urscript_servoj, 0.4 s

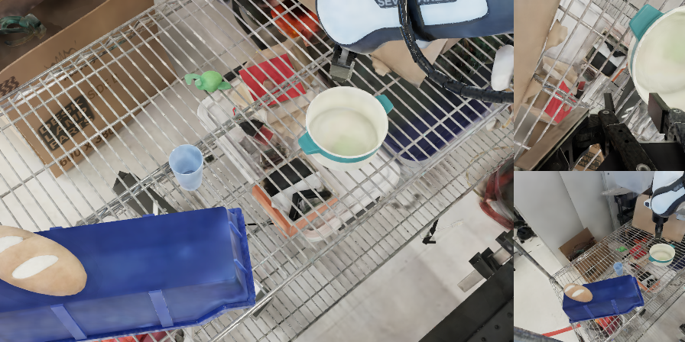R joints -16 50 8 -85 -8 134 -41, 708 -105 97, 1 2 -100, -59 81 1, 40. Camera 340 332 864, 35 -26 -90, -60 -80 0
servoj([-0.2707, 0.8669, 0.1434, -1.4847, -0.1358, 2.3419, -0.7184])
rq_move(141)

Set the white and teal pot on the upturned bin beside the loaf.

servoj([-0.3053, 0.8277, 0.1539, -1.5348, -0.1233, 2.3169, -0.7608])
rq_move(140)
